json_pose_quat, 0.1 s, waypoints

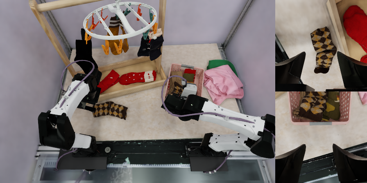R 169 -171 164, 61 -19 -77, -27 -96 3, 71. L 232 296 121, 8 38 -92, 99 -15 2, 85. Camera -158 16 955, 48 4 -88, 0 -100 -4
{"right": {"position": [0.169, -0.171, 0.164], "rotation": [0.061, 0.933, -0.121, 0.333], "gripper": 0.071}, "left": {"position": [0.232, 0.296, 0.121], "rotation": [0.122, -0.740, -0.642, -0.158], "gripper": 0.085}}

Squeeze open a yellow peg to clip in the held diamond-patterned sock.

{"right": {"position": [0.169, -0.171, 0.163], "rotation": [0.055, 0.933, -0.124, 0.333], "gripper": 0.070}, "left": {"position": [0.224, 0.298, 0.116], "rotation": [0.152, -0.680, -0.704, -0.140], "gripper": 0.086}}
